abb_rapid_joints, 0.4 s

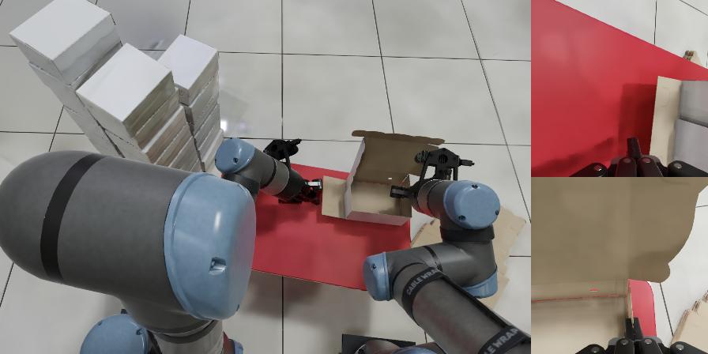R joints -74 -83 -152 -9 82 17, 411 -310 76, 45 -2 -89, -5 -100 0, 3. L joints -96 -107 -139 -13 51 -18, 386 -92 32, 8 -64 -77, 11 -76 64, 0. Camera 25 16 886, 43 3 -90, 11 -99 2
T_ROB_R: MoveAbsJ [-73.7,-83.2,-152.1,-9.2,81.5,16.9], vmax, fine, tool0;
T_ROB_R: g_MoveTo 2.8;
T_ROB_L: MoveAbsJ [-96.1,-106.6,-139.4,-12.9,51.4,-18.0], vmax, fine, tool0;
T_ROB_L: g_MoveTo 0.1;

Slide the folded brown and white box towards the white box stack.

T_ROB_R: g_MoveTo 0.0;
T_ROB_L: MoveAbsJ [-102.6,-102.6,-134.7,-16.6,53.1,-26.0], vmax, fine, tool0;
T_ROB_L: g_MoveTo 0.0;
